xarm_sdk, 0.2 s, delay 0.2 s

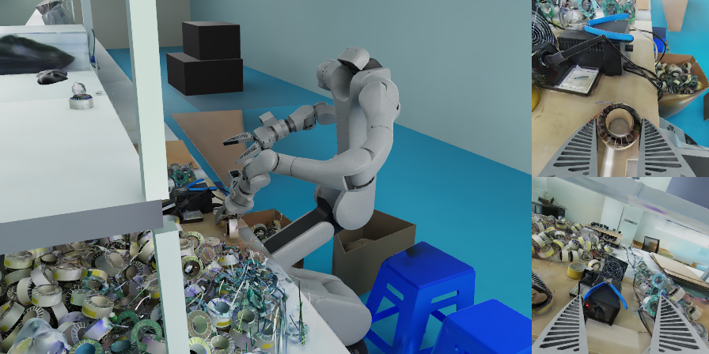R 369 -261 204, 94 -1 -34, 10 -95 31, 119. L 455 -48 21, 11 -66 -75, -99 -16 0, 71. Camera 912 1626 816, -32 -88 -34, -94 34 0
right.set_servo_cartesian([369.0, -261.2, 203.7, 138.1, -62.5, 44.7])
right.set_gripper_position(844)
left.set_servo_cartesian([455.0, -47.5, 20.8, -179.6, -41.8, -81.0])
left.set_gripper_position(505)

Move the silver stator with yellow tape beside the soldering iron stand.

left.set_servo_cartesian([455.3, -45.7, 20.6, -179.8, -41.7, -80.2])
left.set_gripper_position(615)
